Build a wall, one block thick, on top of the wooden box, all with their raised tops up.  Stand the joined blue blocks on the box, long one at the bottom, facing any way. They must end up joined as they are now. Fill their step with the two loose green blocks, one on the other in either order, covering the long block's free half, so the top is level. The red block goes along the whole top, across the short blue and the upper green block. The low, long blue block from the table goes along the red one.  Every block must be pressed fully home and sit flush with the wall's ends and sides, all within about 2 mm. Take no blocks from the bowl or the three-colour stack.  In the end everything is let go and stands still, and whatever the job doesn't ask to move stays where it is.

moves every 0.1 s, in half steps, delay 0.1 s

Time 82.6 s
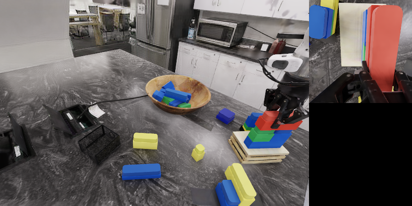C536 R605581341500600500508500400032e716508298

hold
R500502502
R500502500
R500504500
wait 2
R500502500
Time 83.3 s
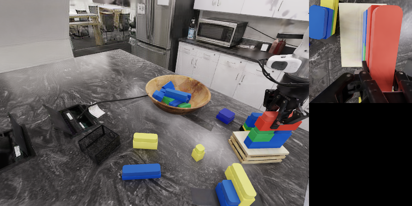C536 R604582341500600500508500400032e716508298

R500504500
R500506500
R502510500
R502512500
R502516500
R502514500
R502512500
R502508500
R502506500
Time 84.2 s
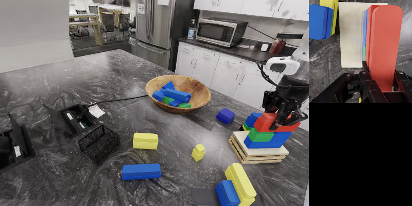C536 R604583341500600500508500400032e716508298

R502504500
R502504500
hold
hold
hold
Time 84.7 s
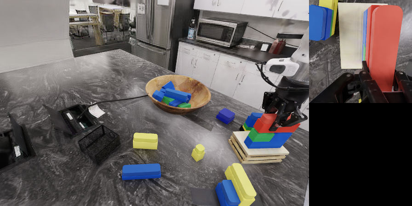C536 R605584341501600500508500400032e716508298

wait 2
R498504500
R500510500
R500514500
R500518500
R502522500
R502518498
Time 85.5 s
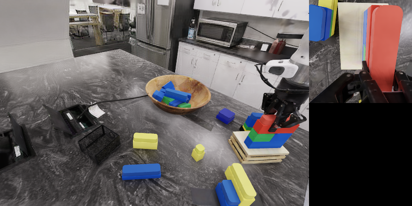C536 R605585341501600500508500400032e716508298

R502514498
R502512498
R502512498
R502512498
R502512498
R502512498
R502512498
R502512498
R502512498
R502512498
R502512498
R502512498
R502512498
R502512498500500500520
R502512498500500500520
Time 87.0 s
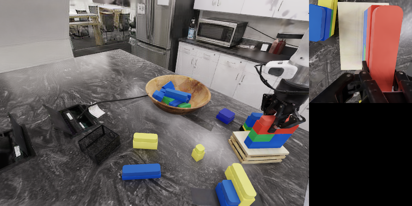C536 R605586341500600500508500400032e716508298

R502512498500500500520
R502508498500500500513
R498496500500500502505
R496488500
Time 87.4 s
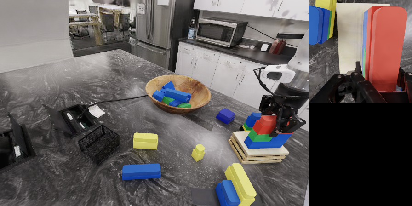C536 R605589341501600500508500400052e716508298

R496488500
R498488500
R498490500
R498490500
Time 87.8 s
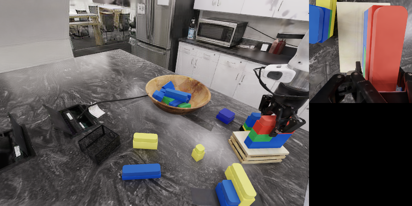C536 R605588341500600500508500400052e716509298

R500494498
R502496498
R502474498
R504452498
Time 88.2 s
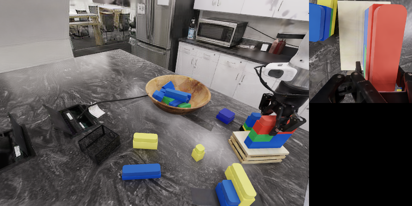C536 R604587341499600500508501400052e717509297

R496416496
R488390494
R461404488
R439430480
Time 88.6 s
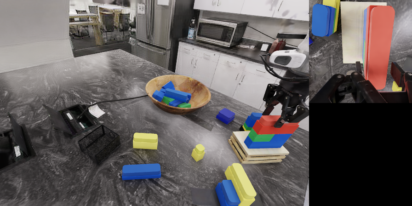C536 R603574342497600501508501400052e716508298

R419472473498500494500
R404502464496500490500
R396522462496500490500
R390532462496500492500
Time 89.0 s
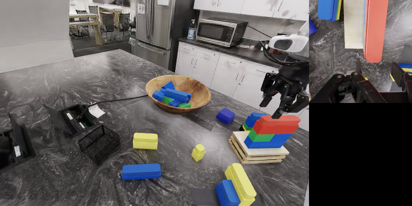C536 R593569340498600502509502400052e709503301

R390536462496502494500
R390538462496502496500
R392540462
R394542460
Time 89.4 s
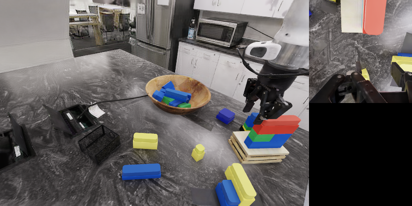C536 R582573338499600502510502400052e698496304

R396544460
R396546458
R396546458
R396546456
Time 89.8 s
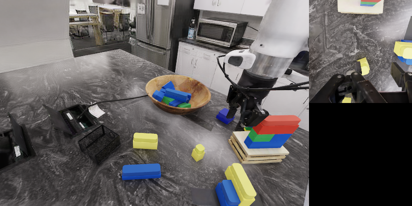C536 R567579335499600502510502400052e683490309

R396548456
R396548456
R396548458
R396548458
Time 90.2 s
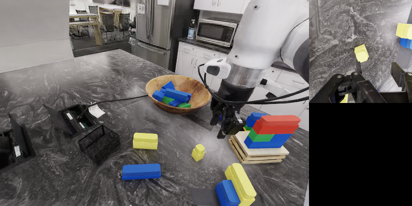C536 R556584332499600501509501400052e672488312

R398548460
R398548460
R398550460
R396550460
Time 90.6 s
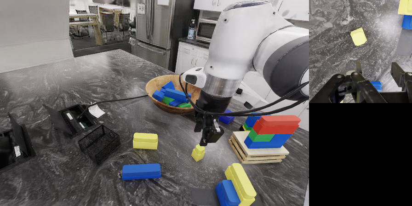C536 R542590328499600500509500400052e656488316

R396550460
R396550458
R396550458500500498500
R396552456
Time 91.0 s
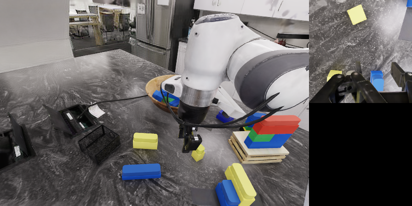C536 R529596326500600500509500400052e643491320

R396552456
R396552456
R400550456
R410546458
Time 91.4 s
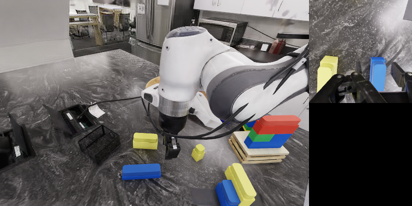C536 R516602323500600501510501400052e630496323

R422540459
R434534461
R446528462
R456522464
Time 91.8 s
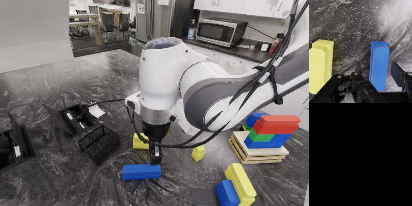C536 R507606322499600500510500400052e621501325

R467520465
R473518467
R479518469
R481518469
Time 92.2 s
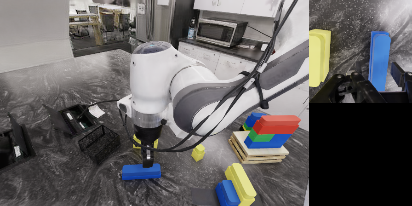C536 R502607321499600500510500400052e617503325

R481518469
R485516471
R491514470
R495512472
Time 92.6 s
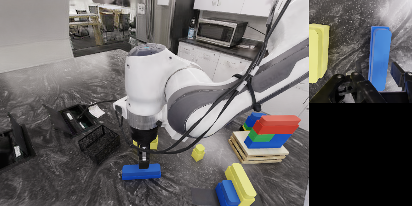C536 R500608320499600500510500400052e616505325

R499510472
R499510472
R501510472
R499508476
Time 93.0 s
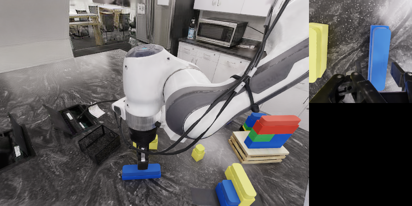C536 R500609319500600500509500400052e615506325

R499506484
R498504494
hold
hold
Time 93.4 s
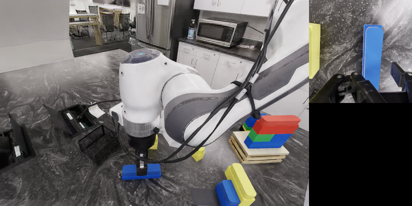C536 R500610316501600500509500400052e614506324

hold
R502498504
R502498504
R502498504
R502498502
hold
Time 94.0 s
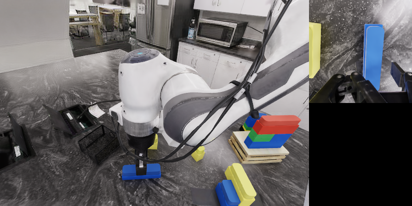C536 R500610317501600500509500400052e613507325

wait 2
R502516498500498500500
R502532498
R502546498
R502554498
R500552498
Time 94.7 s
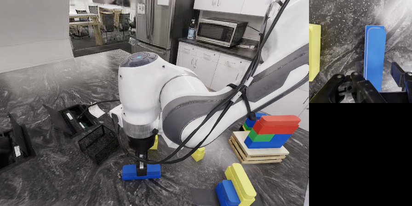C536 R500613317502600501509500400052e612508325

R498546498
R498532498
R498526498
R498524500
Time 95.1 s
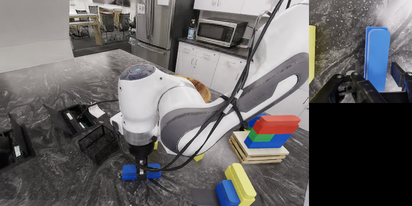C536 R500618317503600500510500400052e610509325

R498526500
R498524500
R498524500
R498524500
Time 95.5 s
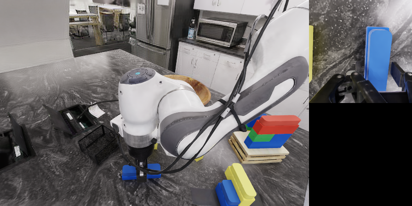C536 R500620317503600500510500401052e610510325

R500520500500500504491
R500516502500500504491
R500512502500500504493
R498510502
